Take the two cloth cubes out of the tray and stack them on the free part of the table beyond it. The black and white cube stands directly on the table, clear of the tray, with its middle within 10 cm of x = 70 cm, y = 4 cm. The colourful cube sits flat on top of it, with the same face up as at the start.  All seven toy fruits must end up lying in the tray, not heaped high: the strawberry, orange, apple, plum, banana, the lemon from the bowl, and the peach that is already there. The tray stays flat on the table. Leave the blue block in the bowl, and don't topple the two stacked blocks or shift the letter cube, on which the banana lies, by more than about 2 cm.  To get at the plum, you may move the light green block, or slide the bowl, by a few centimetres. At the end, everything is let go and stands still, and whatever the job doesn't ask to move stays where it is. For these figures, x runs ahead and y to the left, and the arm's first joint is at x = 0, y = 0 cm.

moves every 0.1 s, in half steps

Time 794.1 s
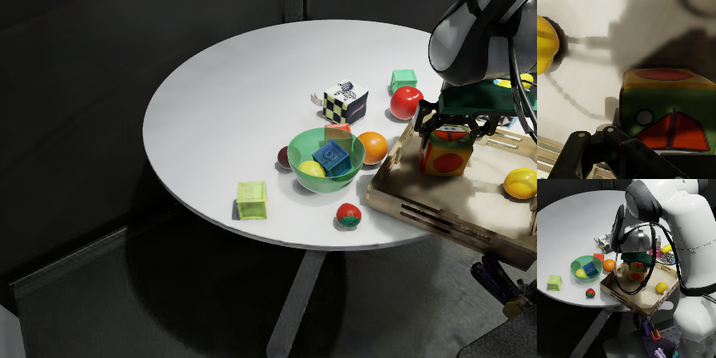C545 R581630393500600500402500519080e599475322

R500500502500500500460
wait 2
R502478496
R507454489498500498490
R507412489
R505376488
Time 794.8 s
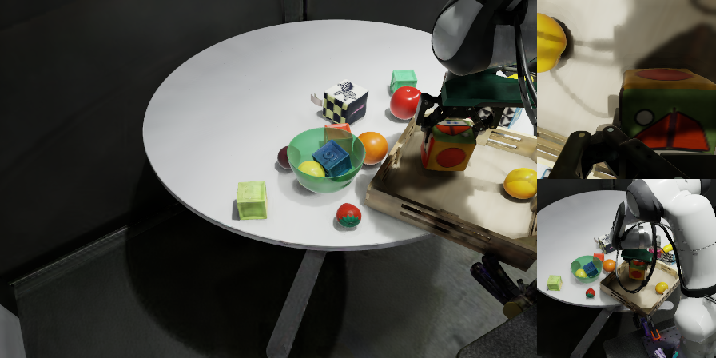C545 R581624394501600499402501518080e601472319

R482352517500496498490
R460342541502490500490
R433370578502470500490
R412402609502450498490
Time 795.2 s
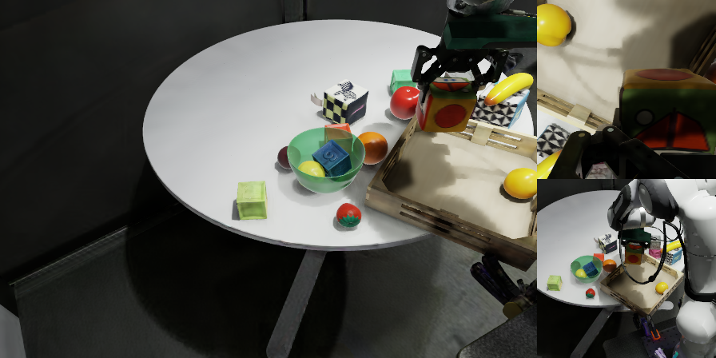C545 R576604398499600499401499512080e608465312

R398438630502432496490
R389466641502422496490
R386490653503418492490
R386506659503416490490
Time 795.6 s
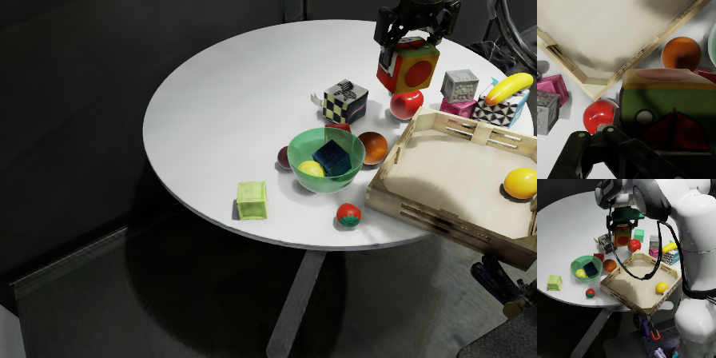C545 R557591416496600499405496470080e603471318

R385526663503422490490
R383540662503428492490
R400574638503448494490
R418600613500468498490
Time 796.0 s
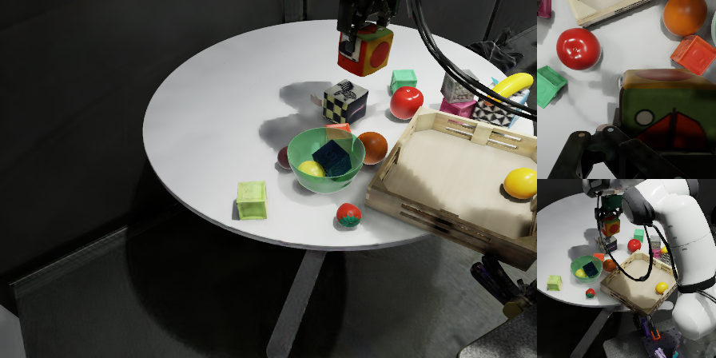C545 R541592433497600499420497440080e595487332

R447612580502484498490
R469610555504492498490
R483590537
R485568529
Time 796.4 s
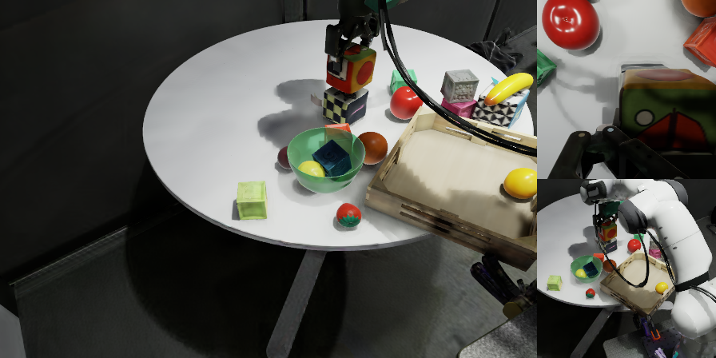C545 R537606439499600498423498436080e591500339

R488550525506500501490
R490542523506500501490
R497530516
R503524512504502498490
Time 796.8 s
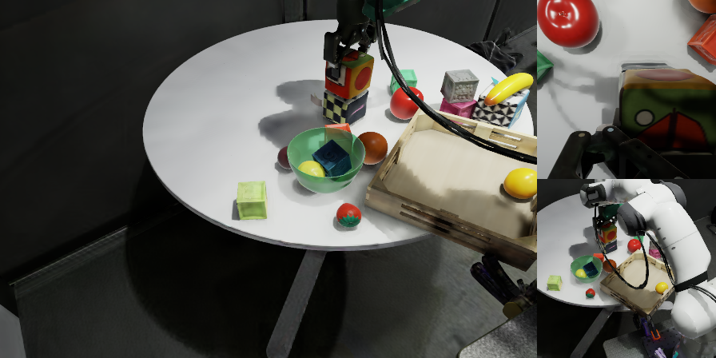C545 R537609440499600498423498436080e590503340

R503520510
R501520510
R501520510
R501520510
R501520510
R501520510
R501518510
R501516510
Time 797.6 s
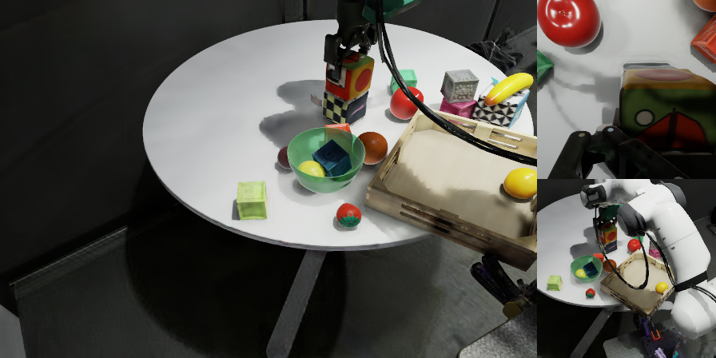C545 R537610440499600499423499436080e590503340

R499510508
R498502504
hold
hold
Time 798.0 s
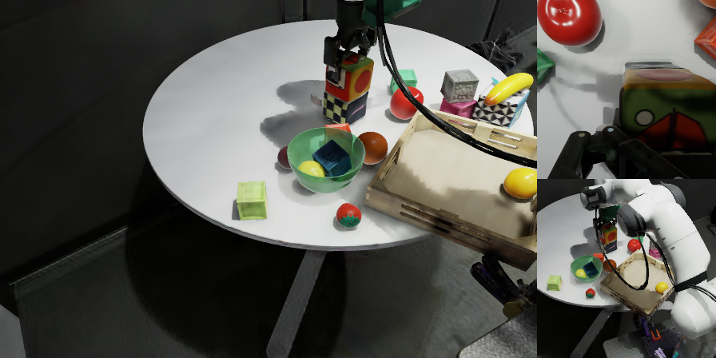C545 R537611441500600500423500436080e590504340

hold
hold
hold
R500500500500500500514
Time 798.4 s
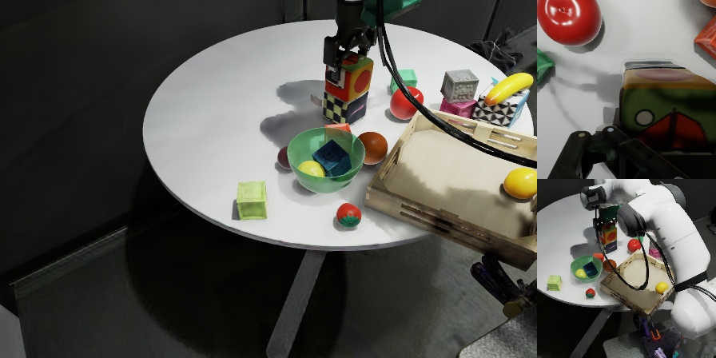C545 R537611441500600500423500436080e590504340

R500500500500500500509
R500500500500500500509
hold
hold
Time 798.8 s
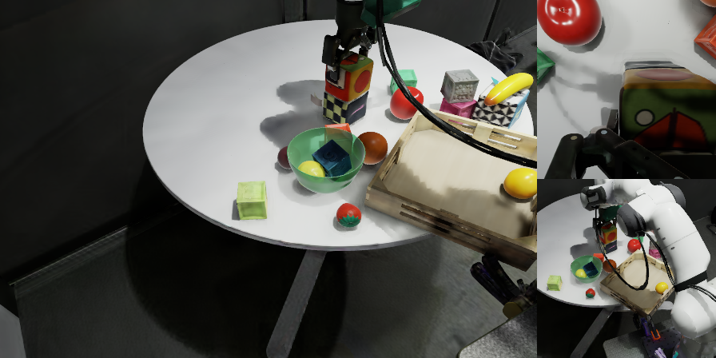C545 R537611441500600500423500436088e590504340

hold
R507478495498500498500
R513458491499500494500
R519420488
R524386482
R558370475492518499500
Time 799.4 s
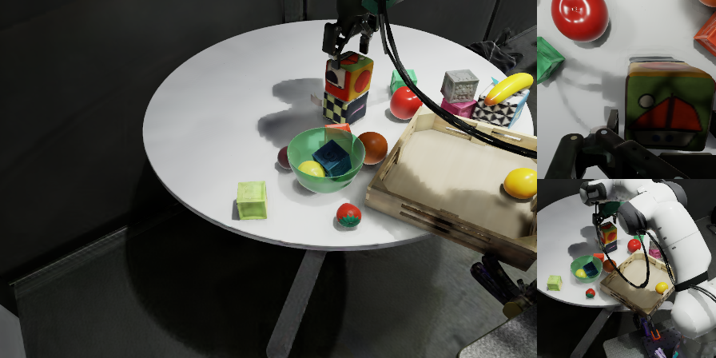C545 R538603443501600502422502437088e592500339

R595368466488538505500
R638404460487560507500
R663442452485574509500
R672476441483586509500
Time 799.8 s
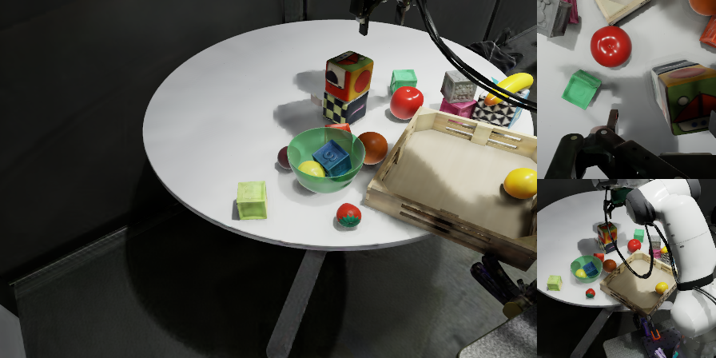C545 R556589444500600499408499462088e599489336

R666498436483592509500
R654508437485594509500
R646512441487596509500
R640512442489596509500
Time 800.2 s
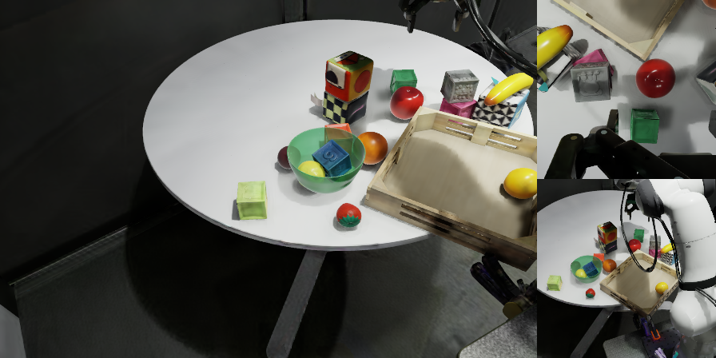C545 R582591440497600494400497509088e606481334

R639512444489596509500
R641514446489598509500
R645516449489598509500
R641520454491588509500
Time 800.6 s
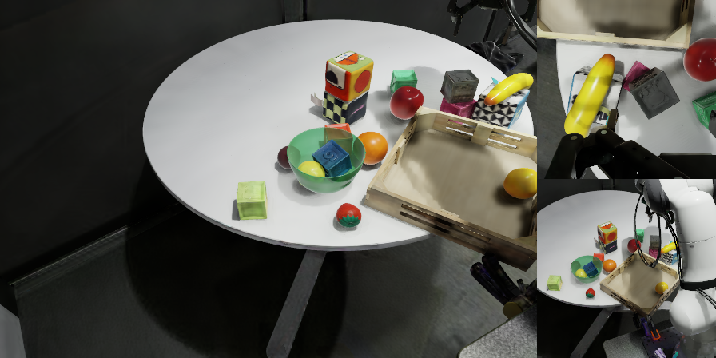C545 R605595436493599491416499555088e611478333

R634524458491580507500
R610522463493562507500
R587518470495548506500
R560510475497534506500
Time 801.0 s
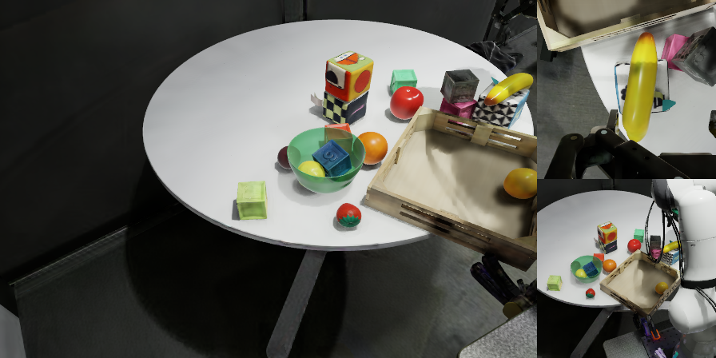C545 R625600433490599490437501577088e616477334

R544506480499526506500
R520498484499516508500
R501492486497508510500
R493490487497504510500
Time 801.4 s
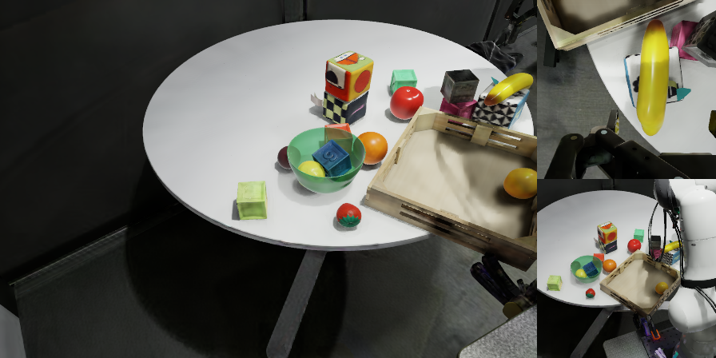C545 R629601432489599491442501581088e618477335

R489490487497502508500
R489490487497502508500
R489490487497502508500
R489490487497502508500
R489490487497502508500
R491490489497502508500
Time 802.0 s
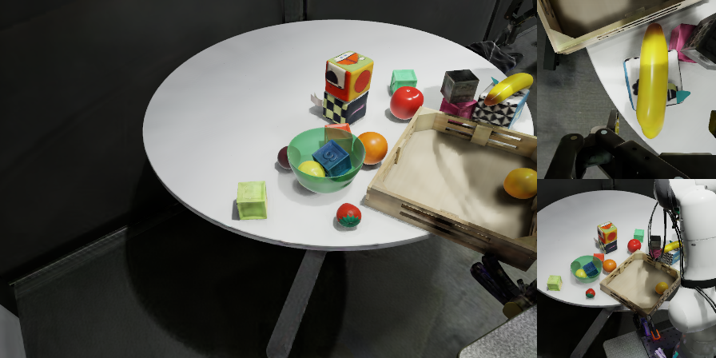C545 R629601431488599490443501582088e618477335

R495488492499500506500
R499490494
R503492494
R503496494
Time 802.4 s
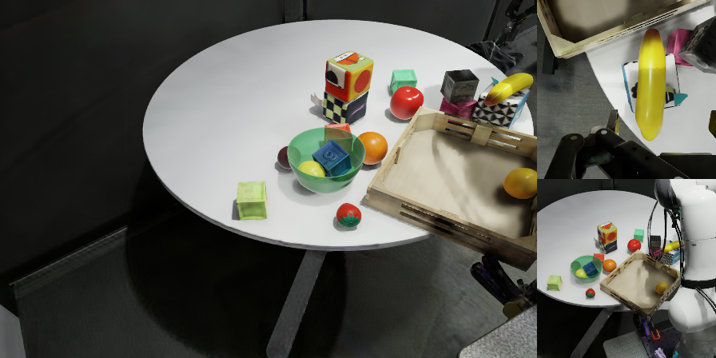C545 R628599431485598490443500582088e618476334

R503500494
R500502496
R500504498
hold
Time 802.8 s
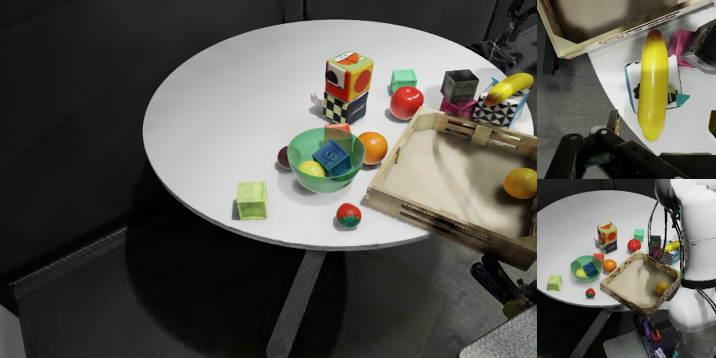C545 R628599430485598489443500582088e618476334

hold
hold
hold
R494520501502500500474
R490542501504500502474
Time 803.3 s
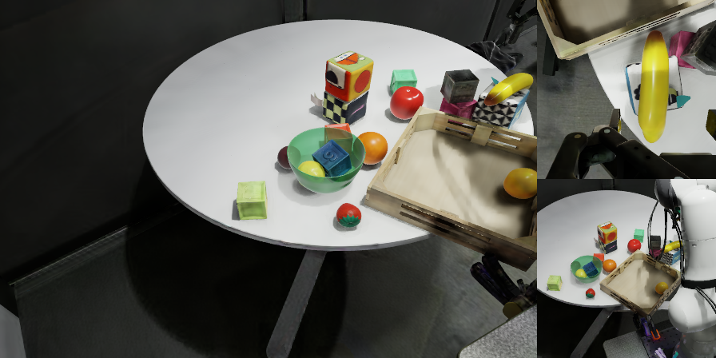C545 R628600430484598489443499582080e618476334

R488562499504500502478
R490576499504500500488
R496578504
R499574506
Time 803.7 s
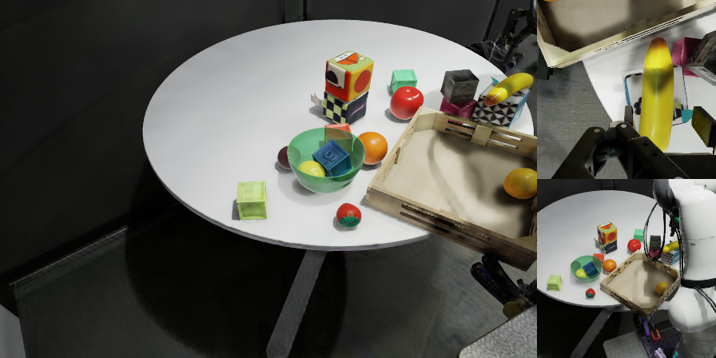C545 R625608428482598490443498582062e617478336

R501564510
R501554514
R503546516
R503540516
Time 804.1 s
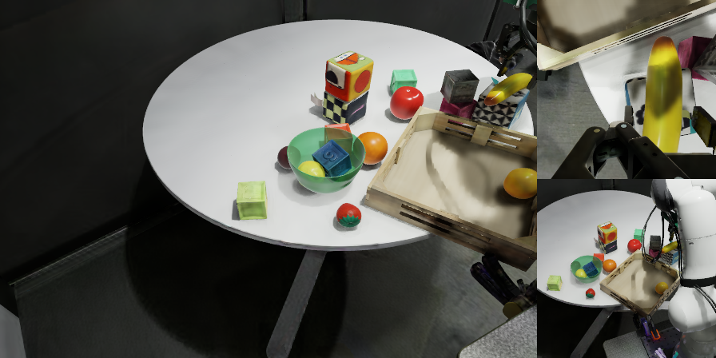C545 R624615427483598490443498582062e616481338

R502534518
R502532518
R505522516500500496500
R507514513
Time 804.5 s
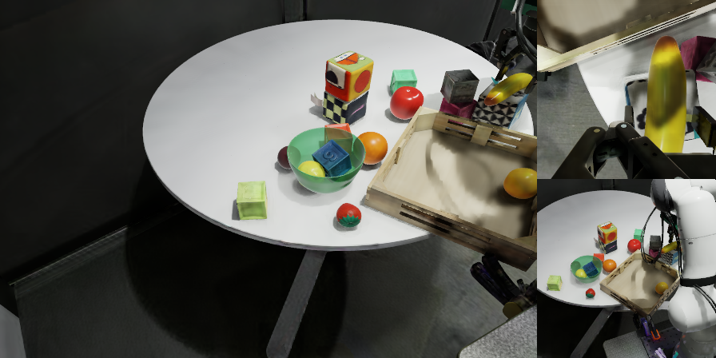C545 R624617427483598490443498582062e616482339

R507510513
R507510515
R507510515
R507510515
R507510515
R507510515
R507510513
R507510511
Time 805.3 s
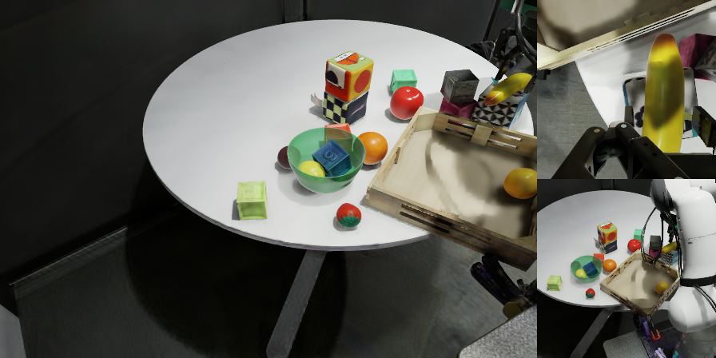C545 R624617428483598491442498582062e615482339

R505510507
R504506504
hold
hold
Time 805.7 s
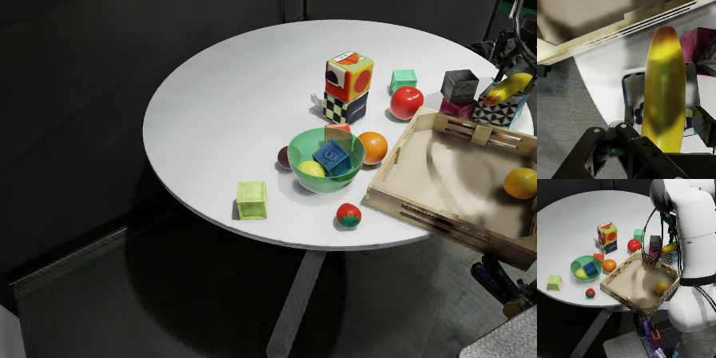C545 R625618429484598490442499582062e615483340

hold
R498496498
R498498496
R500498496
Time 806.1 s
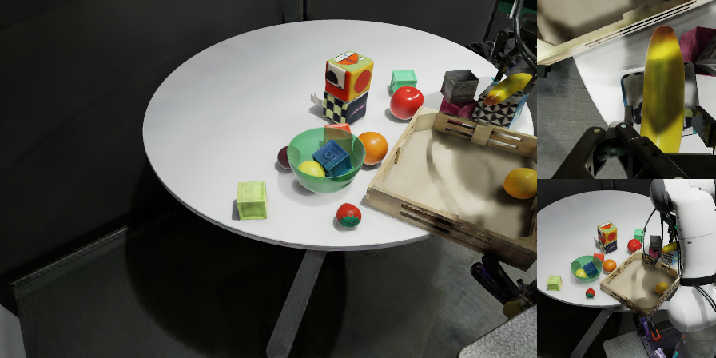C545 R625618429485598490443499582062e615484340

R500498496
R500498496
R498498496
R498498496
R498498496
R500498496
R500498496
R500498496
R500498496
R500496498498500500460
R500496498498500500460
R498496498498500500460
